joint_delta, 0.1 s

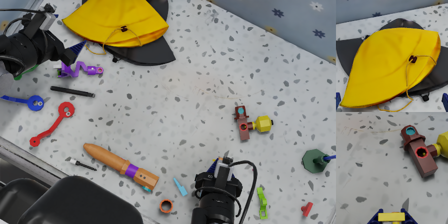R joints 0 -60 40 -134 7 48 -32, 338 -190 103, 74 24 -62, 30 -95 0, 19. L joints -2 30 24 -127 46 74 101, 436 332 231, 79 -18 -58, -24 -97 -2, 103. Camera 191 -101 1317, 16 9 -98, 48 -87 0

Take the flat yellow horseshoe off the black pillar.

R460459552500533505575481
